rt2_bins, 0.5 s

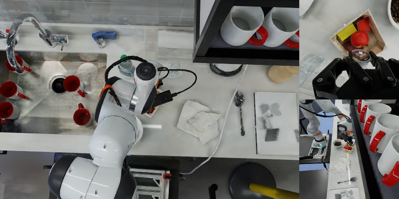R 431 -121 115, 1 0 -100, -41 91 0, 44. Camera 158 -155 1413, 18 2 -98, 8 -100 0

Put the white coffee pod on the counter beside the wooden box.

0 128 128 128 128 128 128 245
